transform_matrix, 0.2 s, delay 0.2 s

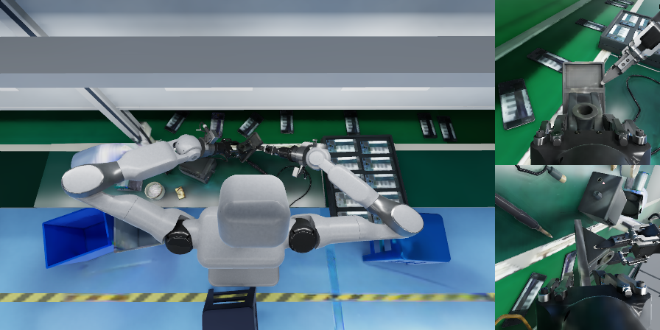R 395 -78 171, 39 77 -51, -20 61 77, 30. L 398 0 159, 27 -70 -66, -89 -45 11, 49. Camera -36 -21 1188, 32 0 -95, -1 -100 0
right matrix: -0.901 -0.197 0.386 0.395 0.195 0.610 0.768 -0.078 -0.386 0.767 -0.512 0.171; gripper: 0.030
left matrix: 0.377 -0.887 0.268 0.398 -0.559 -0.448 -0.698 0.000 0.739 0.114 -0.664 0.159; gripper: 0.049

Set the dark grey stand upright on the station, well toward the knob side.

right matrix: -0.911 -0.141 0.387 0.384 0.237 0.588 0.773 -0.097 -0.337 0.796 -0.503 0.185
left gripper: 0.007
